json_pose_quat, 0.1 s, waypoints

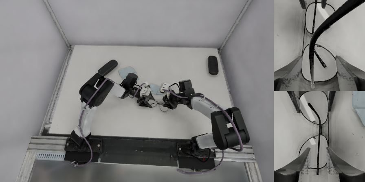R 256 -141 54, 26 71 -66, 93 -36 -1, 24. L 274 -69 18, -32 -92 -25, -95 33 0, 50. Camera -182 -12 960, 49 4 -87, 5 -100 -2
{"right": {"position": [0.256, -0.141, 0.054], "rotation": [0.239, -0.752, -0.514, -0.337], "gripper": 0.024}, "left": {"position": [0.274, -0.069, 0.018], "rotation": [0.498, 0.459, -0.644, 0.356], "gripper": 0.050}}

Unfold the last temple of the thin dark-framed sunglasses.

{"right": {"position": [0.257, -0.141, 0.054], "rotation": [0.239, -0.753, -0.512, -0.338]}, "left": {"position": [0.270, -0.069, 0.013], "rotation": [0.504, 0.457, -0.646, 0.345], "gripper": 0.007}}
